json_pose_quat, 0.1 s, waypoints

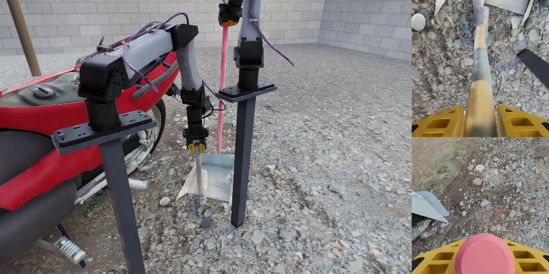R 379 -475 779, 70 -26 -67, -35 -93 -1, 23. L 172 -147 327, -5 -3 -100, -64 -77 5, 22. Camera -531 367 853, 69 -55 -47, -62 -78 0
{"right": {"position": [0.379, -0.475, 0.779], "rotation": [0.068, 0.898, -0.167, 0.402], "gripper": 0.023}, "left": {"position": [0.172, -0.147, 0.327], "rotation": [0.022, 0.939, -0.342, -0.018], "gripper": 0.022}}

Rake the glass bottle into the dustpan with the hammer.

{"right": {"rotation": [0.066, 0.898, -0.164, 0.404], "gripper": 0.000}, "left": {"position": [0.199, -0.133, 0.343], "rotation": [-0.029, 0.942, -0.334, 0.007], "gripper": 0.000}}
